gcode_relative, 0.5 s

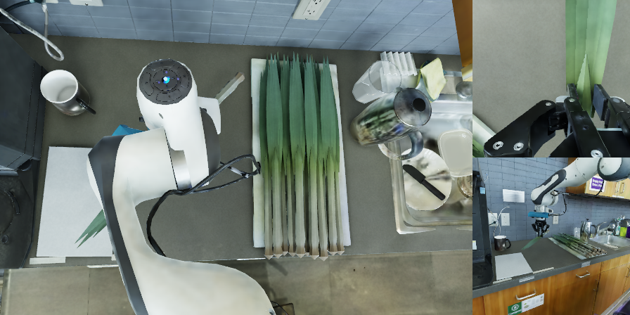R 660 150 250, -1 0 -100, 77 64 -1, 23. Camera 489 141 998, 15 -16 -97, -16 -98 14

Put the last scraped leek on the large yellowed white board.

G91 G1 X-15.5 Y-39.3 Z1.2 A0.0 B0.1 C-20.7 S0.0
